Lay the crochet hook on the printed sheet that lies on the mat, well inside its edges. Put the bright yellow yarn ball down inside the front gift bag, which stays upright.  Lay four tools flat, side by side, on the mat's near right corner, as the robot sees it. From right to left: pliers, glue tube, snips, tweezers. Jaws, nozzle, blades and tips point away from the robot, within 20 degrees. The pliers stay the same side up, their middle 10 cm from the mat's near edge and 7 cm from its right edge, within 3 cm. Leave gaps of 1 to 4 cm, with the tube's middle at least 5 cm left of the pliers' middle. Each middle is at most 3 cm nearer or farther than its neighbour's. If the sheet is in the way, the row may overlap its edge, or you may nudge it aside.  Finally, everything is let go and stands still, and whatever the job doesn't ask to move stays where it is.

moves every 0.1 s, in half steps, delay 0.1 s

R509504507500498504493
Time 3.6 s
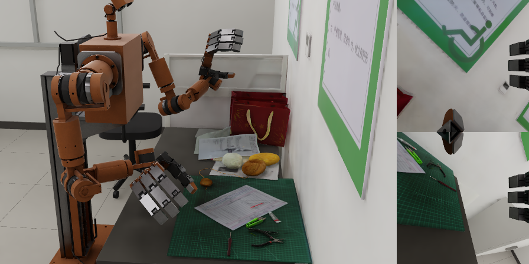C520 R484678586578562490539465585114e388676613 L538612790592538492537407493121e476658785

R516508516503496510493 L503500506
R514508515503496508500 L503500506
R514508515503496508482
R518508518501496510484
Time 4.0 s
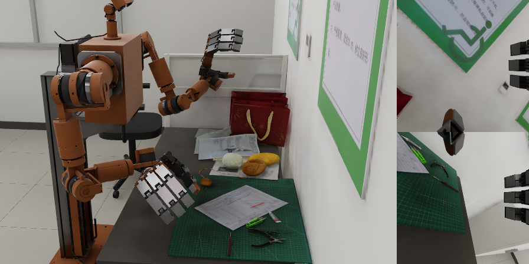C520 R487679588575566492539468586097e388676613 L538612790592538492537407493121e476658785

R520510520503494510500
R518510520503494510500
R518510520503496512500
R518508518503496510500
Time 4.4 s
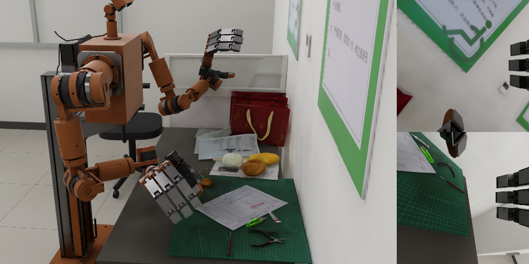C520 R491681591569572495538470588091e390676614 L538612790592538492537407493121e476658785

R518508518503496508482
R518510518503494510482
R520510520503494510500
R520508518501496510500
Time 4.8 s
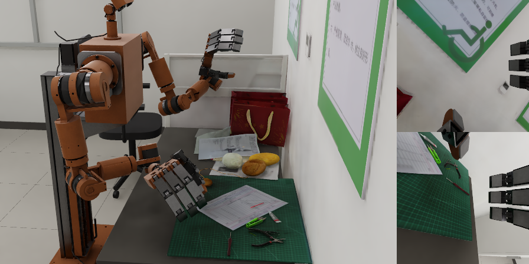C520 R496683595564577497536473589073e391676616 L538612790592538492537407493121e476658785

R520510520501496512500
R518510520503494510500
R511506513505496506500
R511506513503498508483
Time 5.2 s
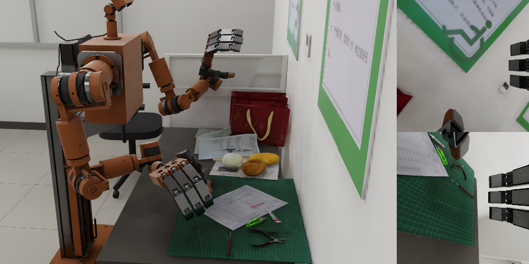C520 R500684598559581500535475591073e393676617 L538612790592538492537407493121e476658785

R516508518503496510483
R521508522503494510500
R518508520503494510500
R518508520503496510500e518502498
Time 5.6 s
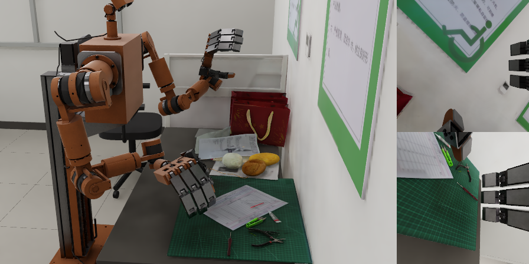C520 R504686601553585502533477592055e395676618 L538612790592538492537407493121e476658785

R520510518503496510500e520502498
R513504513503496506500
R512506515503496506492
R516510518501496510492
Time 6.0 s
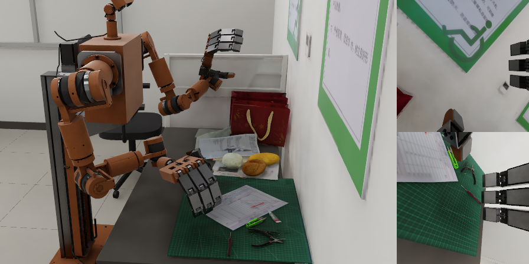C520 R507687604547588504531479593050e398676618 L538612790592538492537407493121e476658785

R518510520503496510500
R518510520503496510500
R518512520503494510500e520500498
R520510520503494510500e522502496
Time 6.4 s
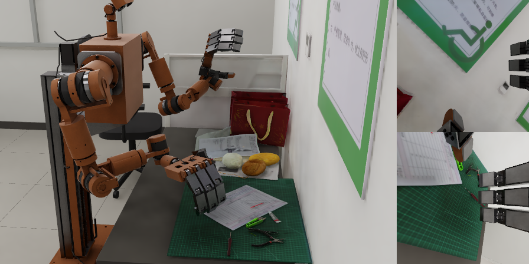C520 R511689607541591506530481593047e401676620 L538612790592538492537407493121e476658785

R514506515503496508500
R512506515503496506500
R516512518503496510500
R518512520503496510500
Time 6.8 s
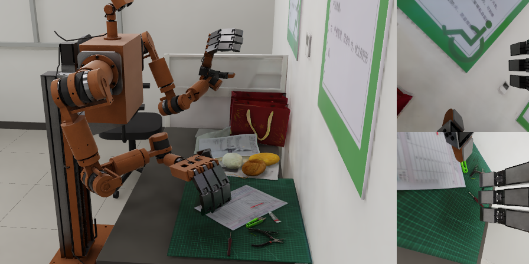C520 R515691609535593507528482594047e404676619 L538612790592538492537407493121e476658785

R518512520503496510500
R518512520501494510500e524500499
R521512522503494510500e526500495
R514510517503496508500
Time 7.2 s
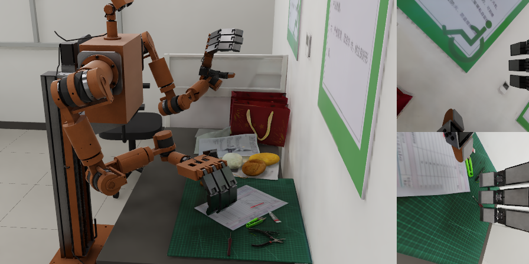C520 R519694613528596509526484595047e408676620 L538612790592538492537407493121e476658785

R514508517503496508500
R516510518503496510500
R519512522503496510500
R519512522503494510500
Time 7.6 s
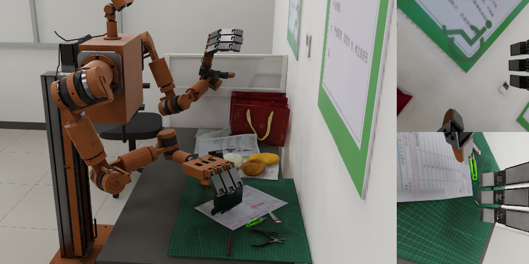C520 R523696615521597510524485596047e412675620 L538612790592538492537407493121e476658785

R519512522503494510500e528498497
R518512520503496510500e532496494
R516508516503496508500
R514508517503496506500
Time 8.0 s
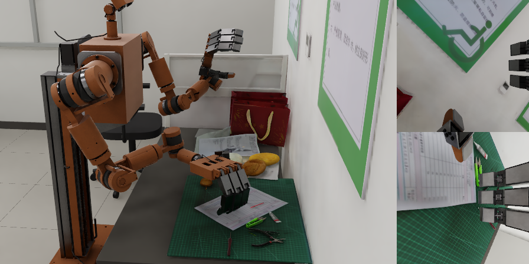C520 R527698619514598511521486597047e416675621 L538612790592538492537407493121e476658785

R514508519503496508500
R512508519503496508500
R512508517503496506500
R510508517501496506500e524496495
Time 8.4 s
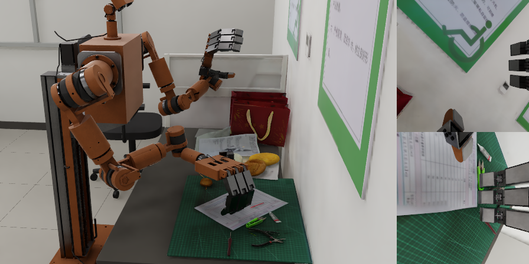C520 R530700621508599511519487597047e420674621 L538612790592538492537407493121e476658785

R510506515503498506500e525496491
R510504515503498506500
R507506511503498506500
R505506511
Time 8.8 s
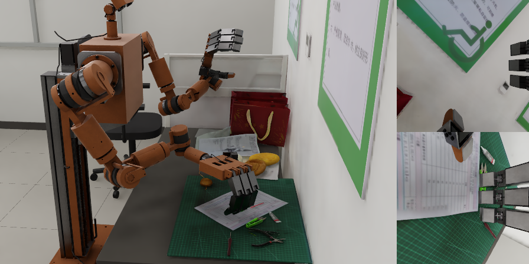C520 R532701623504599511518488598047e423673620 L538612790592538492537407493121e476658785

R506504513502498504500
R503504512
R503502510502498504500e515498490
R501502510e517498488
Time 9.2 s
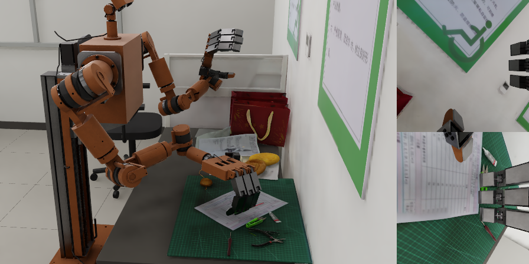C520 R534702624501599512517488598047e425673621 L538612790592538492537407493121e476658785

R503502510
R503502510502498502500
R501502510
R501502510502498504500
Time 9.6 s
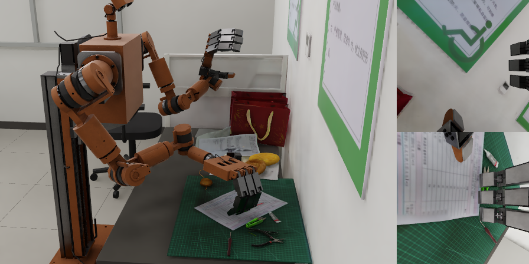C520 R535703625500599512516488598047e427672619 L538612790592538492537407493121e476658785

R501502510
R501502510
R501502510e515496492
R501504510500498502500e517496490
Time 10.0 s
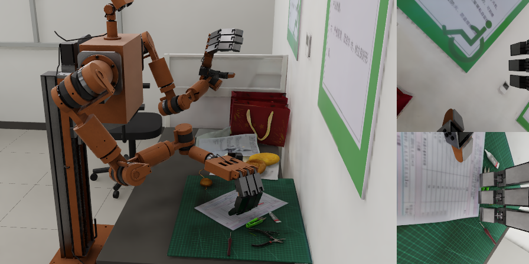C520 R535703625498599512516488598047e428672619 L538612790592538492537407493121e476658785

R503502510
R501502510502500504500
R501502510
R501502510
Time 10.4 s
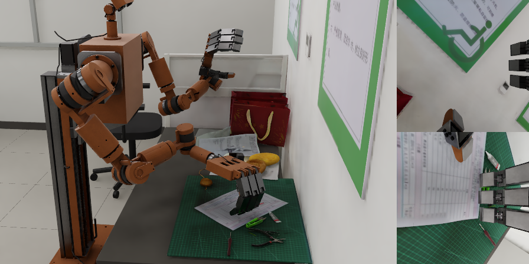C520 R536704625497599512515489598047e431671618 L538612790592538492537407493121e476658785

R499502508502498502500
R499500508e507500493
R499500508e507498493
R497500506
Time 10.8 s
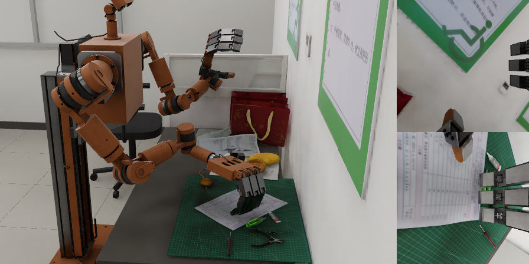C520 R537704626496599512515488598047e432671618 L538612790592538492537407493121e476658785

R497500506
R498500504
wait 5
R500512500
R498524502
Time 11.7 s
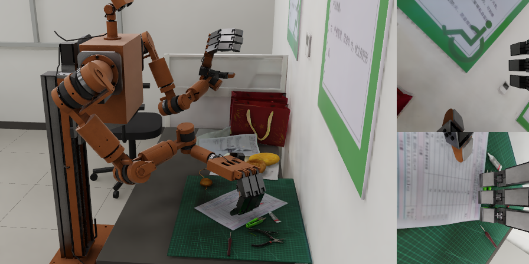C520 R537704626496599513515488598047e432671618 L538612790592538492537407493121e476658785

R498524502
R500518500
R500514500
R500510502
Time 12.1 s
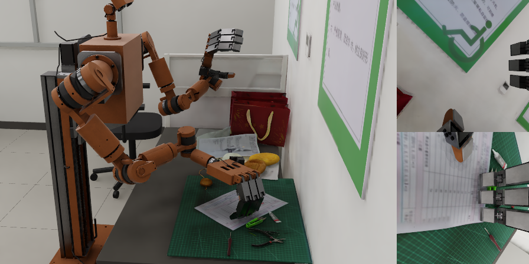C520 R536709626496599513515488598047e432671618 L538612790592538492537407493121e476658785

R500508502
R500504502e511498493
R500502504e513496492
R501500510
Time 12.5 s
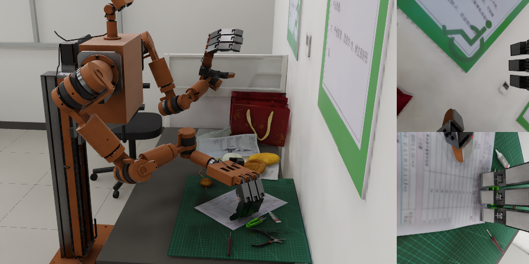C520 R536710628496599513515488598047e433671618 L538612790592538492537407493121e476658785

R504500514
R504500516
R504500516
R502500516
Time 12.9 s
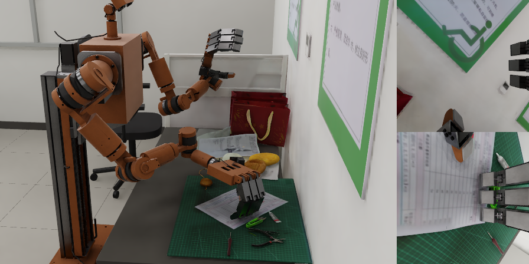C520 R537710630496599513515488598047e434670619 L538612790592538492537407493121e476658785

R502500516
R501500510e516494498
Re515496492
hold
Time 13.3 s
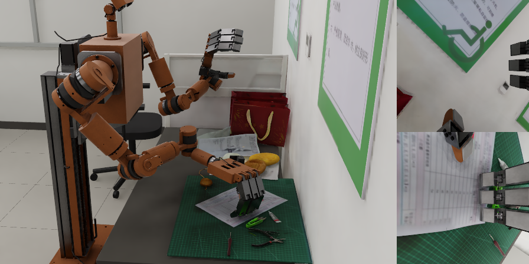C520 R537710633496599513515488598047e436669621 L538612790592538492537407493121e476658785

R500490500
R500482500
R502476500
R502472500
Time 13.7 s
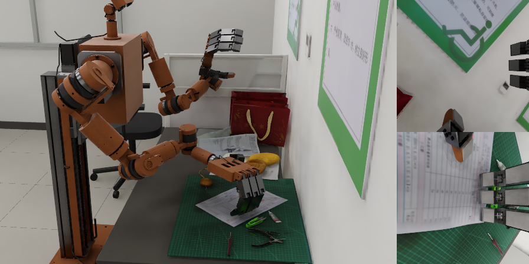C520 R537708633496599513514488598047e437669620 L538612790592538492537407493121e476658785

R500470500
R500482500
R500496500e509496493
Re509496495
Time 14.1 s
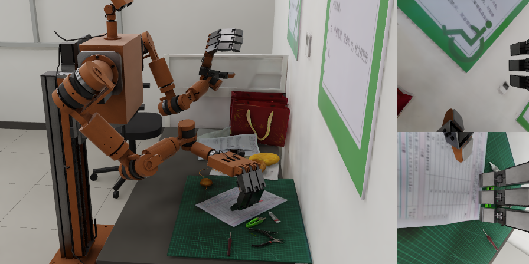C520 R537703633496599513515488598047e437669619 L538612790592538492537407493121e476658785

hold
hold
hold
R499500490500494502500
R496498480500488502500
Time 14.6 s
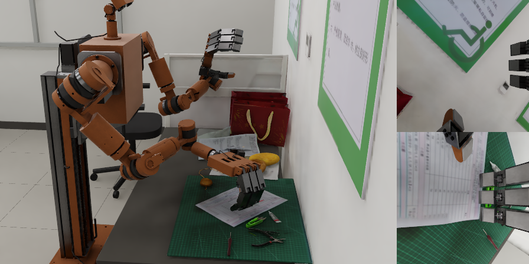C520 R537703632495599513514488598047e438669617 L538612790592538492537407493121e476658785

R493498473500484502500
R493500471502480504500
R493500471502480504500
R493500473500482502500
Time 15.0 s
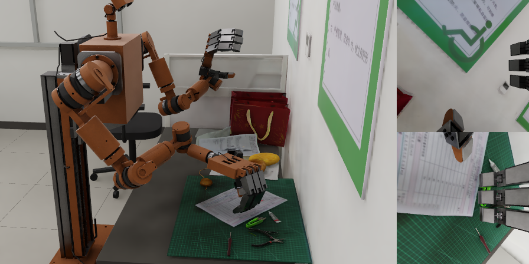C520 R536702627492599513502487599047e433672605 L538612790592538492537407493121e476658785

R493500473500482502495
R493500471500482504495
R493498471500482504500
R493498473502482502500
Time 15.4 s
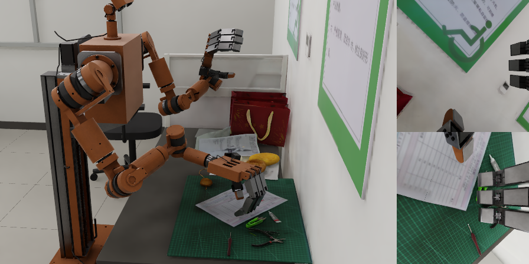C520 R535702622488599512489487598042e428673592 L538612790592538492537407493121e476658785

R493500471502482504500
R493500471500480504500
R493498471500480502500
R493498471500482504500
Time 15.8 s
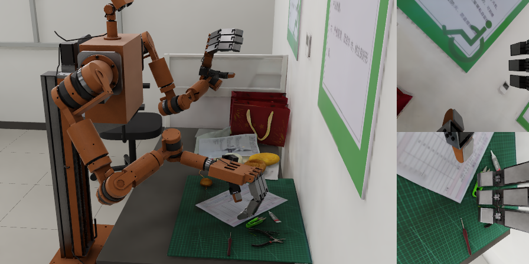C520 R533701616484598511476485596042e424671579 L538612790592538492537407493121e476658785

R493498471500482504500
R493500471502480502500
R493500471502480502500
R493498471500482504500
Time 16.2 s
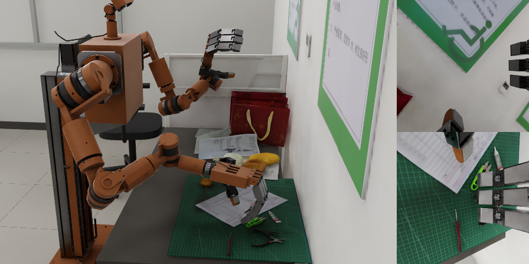C520 R532701610481598509463484591042e419666565 L538612790592538492537407493121e476658785

R491498471500482504495
R493498471500482504495
R493500471500480504500
R493498471502480502500
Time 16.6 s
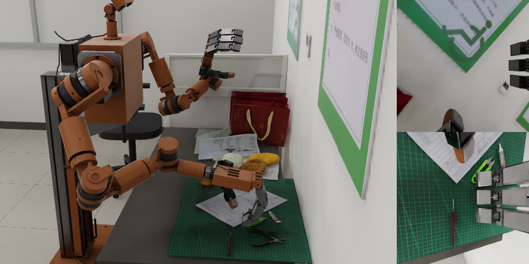C520 R530701604477597507451482585037e415660553 L538612790592538492537407493121e476658785

R493498471502482502500
R493498471500482504500
R493498471500482504500
R495496470500482502500
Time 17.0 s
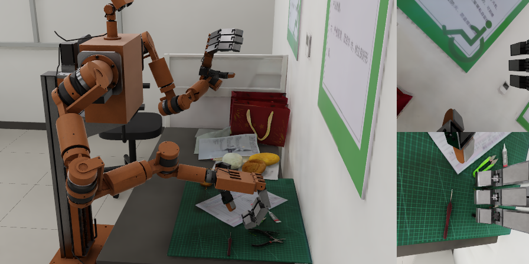C520 R529700599474597505440480577036e412651543 L538612790592538492537407493121e476658785

R493500471500482502500
R493500471502480500500
R493500471502480500500
R493502473502484500500
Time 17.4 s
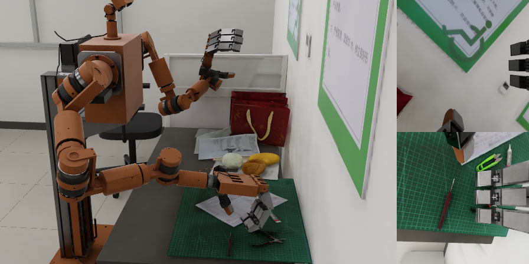C520 R528700593473596502430479568036e408644536 L538612790592538492537407493121e476658785

R495504472503484494500
R495506472503482490500
R491512471501482490500
R493510477501486492500
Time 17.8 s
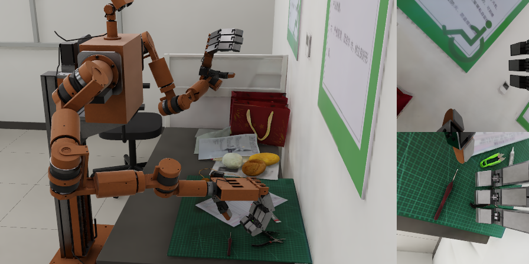C520 R526701588478597500421482558037e404640533 L538612790592538492537407493121e476658785

R494510479503488492500
R494508481503486492500
R492510483503486492500
R494508483503488492500
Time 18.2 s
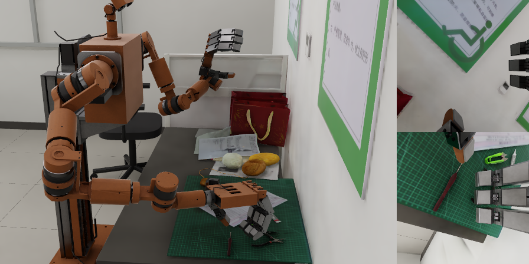C520 R525703583484599500414486550037e399642535 L538612790592538492537407493121e476658785

R494508485503490494500
R497504492502494496500
R497504492502494496500
R497504490502494496500
